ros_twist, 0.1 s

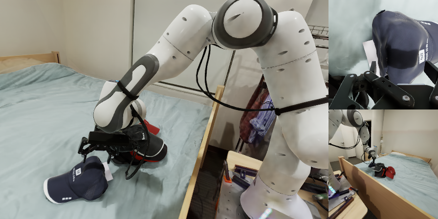R 624 144 80, 14 23 -96, 67 70 26, 87. Camera 200 516 589, 35 -84 -43, -90 -43 10

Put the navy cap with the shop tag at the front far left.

twist: {linear: {x: 0.004, y: 0.009, z: -0.035}, angular: {x: 0.00, y: 0.00, z: 0.00}}
gripper: {position: 0.088}
